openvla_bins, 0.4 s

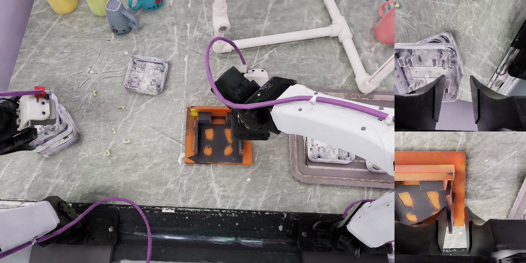R 122 5 704, 7 1 100, 100 0 -7, 30. L -365 10 623, 38 22 90, 25 91 -32, 46. Camera 706, -2 -34 -94

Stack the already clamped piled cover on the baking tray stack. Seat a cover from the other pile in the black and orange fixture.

128 126 124 128 127 128 90 128 128 128 128 128 128 138
